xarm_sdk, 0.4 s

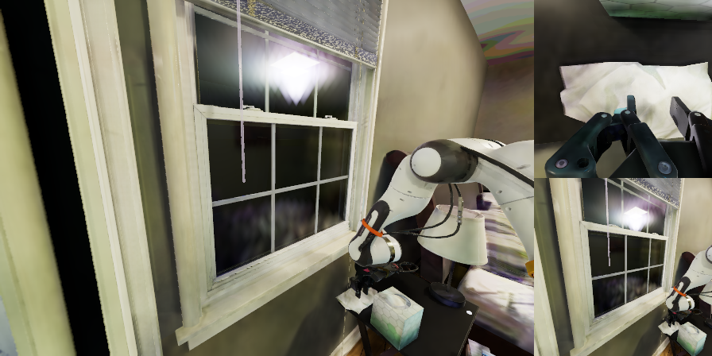R 426 -290 38, -2 1 -100, 34 94 1, 44. Camera 217 514 706, 70 -69 -20, -70 -71 0
arm.set_servo_cartesian([426.1, -289.5, 38.4, 179.7, -1.2, 159.9])
arm.set_gripper_position(425)

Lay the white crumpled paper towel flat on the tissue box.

arm.set_servo_cartesian([435.7, -295.8, 16.7, 180.0, -0.2, 159.6])
arm.set_gripper_position(430)
